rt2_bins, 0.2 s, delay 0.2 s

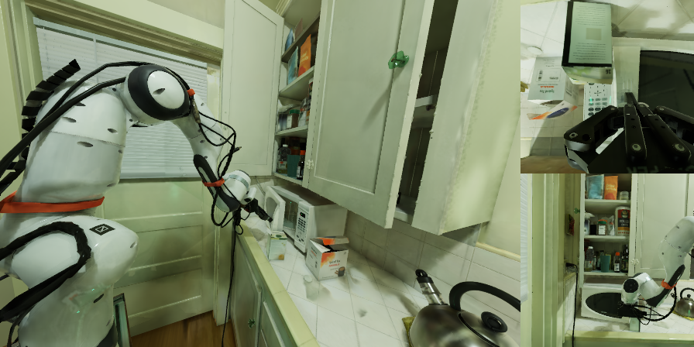R 637 51 163, 68 -40 -61, 52 85 2, 0. Camera 59 -418 496, 71 69 -13, 70 -71 7

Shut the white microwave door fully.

0 140 119 128 128 128 130 255
